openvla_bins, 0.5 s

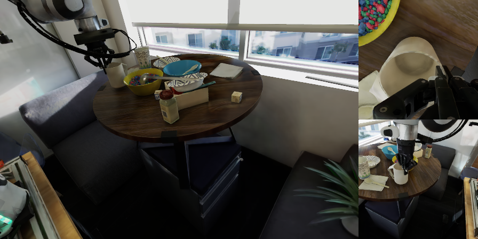R -335 -222 818, 11 78 62, -90 35 -28, 4. Camera 378, -13 -78 -61

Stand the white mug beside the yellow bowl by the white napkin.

129 136 134 128 128 128 0
